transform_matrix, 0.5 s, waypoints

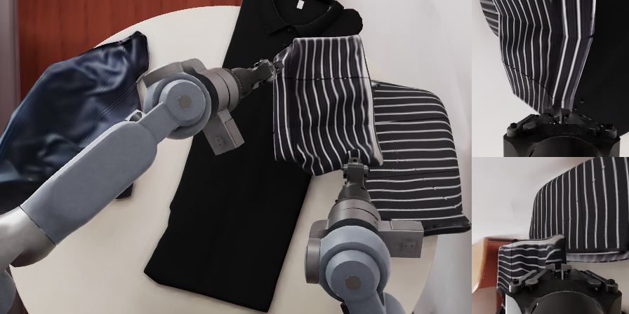R 520 -225 122, 72 -19 -66, -68 0 -74, 10. L 706 -106 122, 56 -56 -62, -1 74 -68, 10. Camera 166 -16 1074, 36 -1 -93, -3 -100 0
right matrix: -0.140 -0.678 0.722 0.520 -0.981 -0.004 -0.194 -0.225 0.134 -0.735 -0.664 0.122; gripper: 0.010
left matrix: -0.830 -0.012 0.558 0.706 -0.384 0.738 -0.555 -0.106 -0.405 -0.675 -0.617 0.122; gripper: 0.010

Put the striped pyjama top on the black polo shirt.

right matrix: -0.140 -0.684 0.716 0.571 -0.981 -0.005 -0.196 -0.135 0.138 -0.730 -0.670 0.101; gripper: 0.000
left matrix: -0.832 -0.010 0.554 0.762 -0.380 0.738 -0.558 -0.017 -0.403 -0.675 -0.618 0.104; gripper: 0.000
